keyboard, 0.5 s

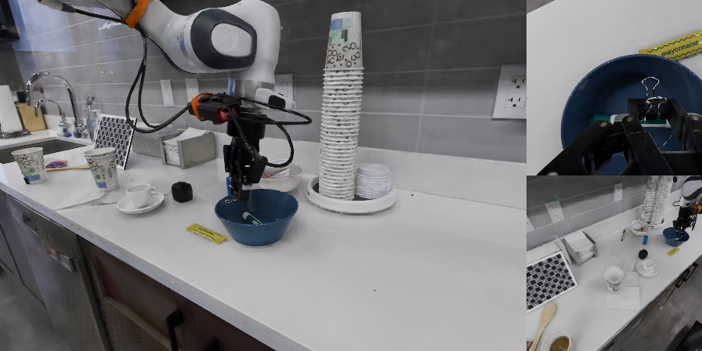R -61 233 556, -17 98 -11, -54 0 84, 32. Camera 334, -2 34 94, 100 5 0

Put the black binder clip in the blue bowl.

> d9 f33 x32
